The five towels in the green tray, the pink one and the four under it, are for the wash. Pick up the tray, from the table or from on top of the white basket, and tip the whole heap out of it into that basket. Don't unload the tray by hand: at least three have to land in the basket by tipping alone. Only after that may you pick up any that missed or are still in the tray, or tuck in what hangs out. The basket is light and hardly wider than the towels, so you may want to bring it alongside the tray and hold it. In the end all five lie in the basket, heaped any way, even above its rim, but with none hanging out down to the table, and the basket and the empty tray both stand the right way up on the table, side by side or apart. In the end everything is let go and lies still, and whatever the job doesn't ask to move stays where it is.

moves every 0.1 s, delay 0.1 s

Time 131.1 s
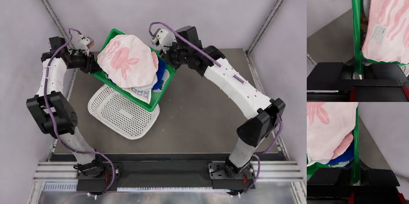C561 R508640387449556565558466574012 L426664396561556556574487434013

R498475500526500484490 L511511525513504498490
R497477498525500483490 L511514522512503498490
R497478498523500485490 L510512521510503499490
R497478498522500485490 L509509520510503499490
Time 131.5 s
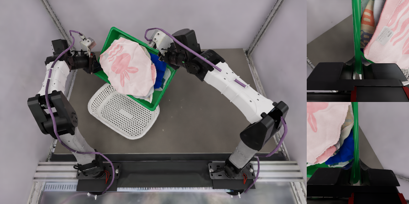C561 R508637386453551572555453569012 L428666398564549559572488432012

R496478496521500486490 L509507519511503499490
R496479494521500486490 L510510518511503498490
R496482494518500487490 L509511516509502499490
R497484496516500488490 L508509516508502500490
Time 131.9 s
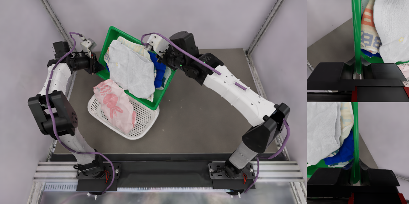C561 R508634385456547576552445565012 L429667400566545561571490431012

R497485498514500490490 L506506515507502501490
R498487498513500491490 L506506514506502501490
R498488497512500491490 L506507513506502501490
R498488497512500491490 L506508513505502501490
